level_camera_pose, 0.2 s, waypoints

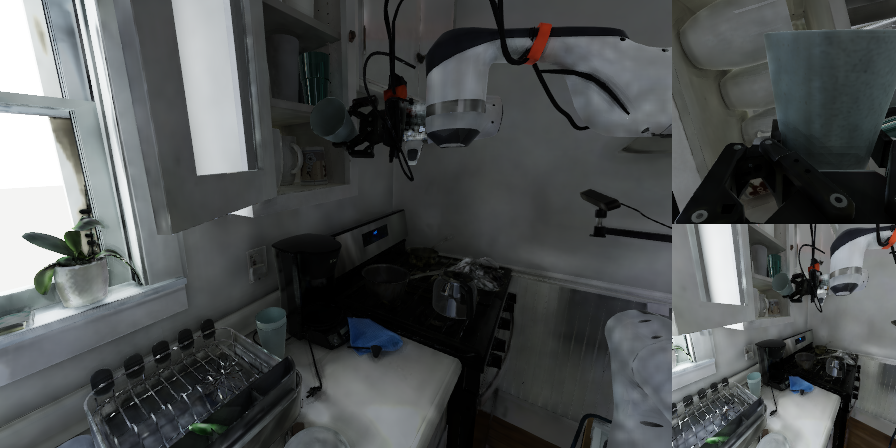R 4 -75 697, -91 0 40, 11 -96 25, 70. Camera 582, -1 23 97, 100 3 0
R501481424409500540511404525070

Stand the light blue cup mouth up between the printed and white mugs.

R502486425408500539517410540030
